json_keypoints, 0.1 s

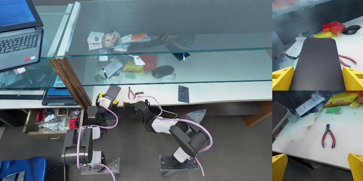R 345 20 91, 84 37 -40, 27 -92 -29, 91. L 363 161 125, 92 -38 -10, -39 -89 -22, 70. Camera -132 -1 956, 54 0 -84, -4 -100 -3
{"right": {"points": [243.7, -23.8, 138.6, 329.9, 71.7, 107.6, 359.4, -30.7, 74.9]}, "left": {"points": [252.5, 205.7, 137.7, 345.4, 120.2, 115.3, 380.6, 201.0, 135.4]}}

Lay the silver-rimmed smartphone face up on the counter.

{"right": {"points": [228.7, -48.7, 153.7, 301.8, 61.4, 142.9, 343.4, -29.4, 90.0]}, "left": {"points": [230.2, 199.9, 136.9, 313.2, 107.7, 108.0, 355.2, 175.6, 138.3]}}
